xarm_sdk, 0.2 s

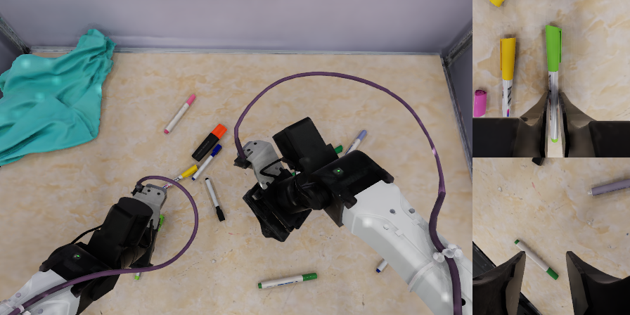R 279 -81 112, 1 47 -89, 74 -59 -30, 49. L 242 175 17, 41 -13 -90, -29 -96 0, 9. Camera 163 -17 747, 36 1 -93, 1 -100 -1
right.set_servo_cartesian([279.3, -81.4, 111.8, -161.1, -20.7, 44.5])
right.set_gripper_position(478)
left.set_servo_cartesian([241.6, 175.2, 16.9, 179.7, -25.3, -16.6])
left.set_gripper_position(88)

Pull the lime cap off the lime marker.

right.set_servo_cartesian([278.5, -86.3, 115.8, -154.8, -20.8, 51.7])
right.set_gripper_position(469)
left.set_servo_cartesian([237.7, 178.3, 14.0, 180.0, -24.1, -16.7])
left.set_gripper_position(0)
